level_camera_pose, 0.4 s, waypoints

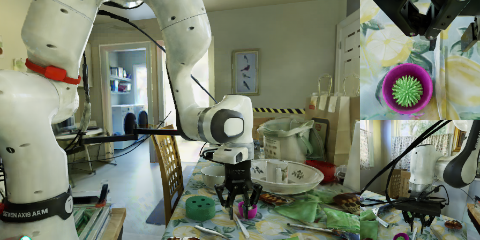R 160 338 625, 0 100 -1, -100 0 -7, 36. Camera 375, 0 9 100, 100 3 0
R540584406500600499400500493036

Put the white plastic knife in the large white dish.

R542591407500600500400500493035
